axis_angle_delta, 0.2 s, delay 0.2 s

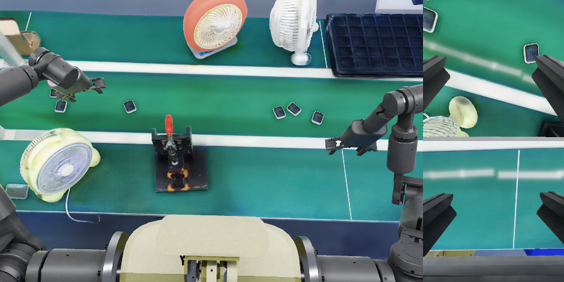R 401 -424 141, 2 -1 -100, -1 -100 1, 78. L 572 420 165, 27 -1 -96, 32 -94 10, 78. Camera -31 9 1236, 39 0 -92, 2 -100 1

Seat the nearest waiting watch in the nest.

right position: 0.0 0.0 0.0
left position: 4.4 -8.2 -9.5; rotation: 0.75 -0.12 0.66 8.0
